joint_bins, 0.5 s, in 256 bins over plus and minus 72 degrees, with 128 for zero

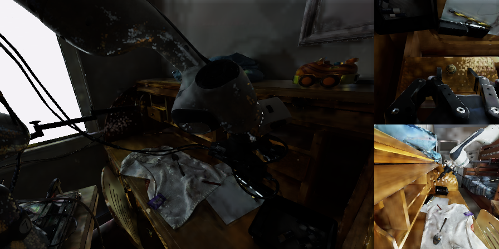R joints -51 25 45 -120 35 175 -66, 706 -97 223, 63 20 -75, -31 95 0, 41. Camera 357 -394 490, 32 88 -35, 93 -36 -6

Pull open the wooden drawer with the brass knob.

133 132 125 131 127 130 129 125
